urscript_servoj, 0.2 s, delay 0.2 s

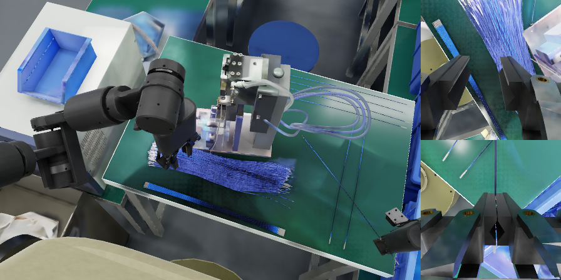R joints -16 42 10 -112 77 89 19, 329 -354 87, 6 3 -100, 69 -72 2, 1. L joints -131 -101 152 -98 -37 123 -144, 368 136 110, 0 1 -100, 90 -43 -1, 32. Camera 69 -40 938, 40 13 -91, 32 -95 0
servoj([-0.2805, 0.7268, 0.1743, -1.9552, 1.3495, 1.5573, 0.3335]) # right
rq_move(253) # right
servoj([-2.2822, -1.7635, 2.6565, -1.7116, -0.6427, 2.1444, -2.5089]) # left
rq_move(150) # left

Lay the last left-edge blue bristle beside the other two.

servoj([-0.3407, 0.7701, 0.1658, -1.9597, 1.2156, 1.5278, 0.7114]) # right
rq_move(255) # right
rq_move(145) # left
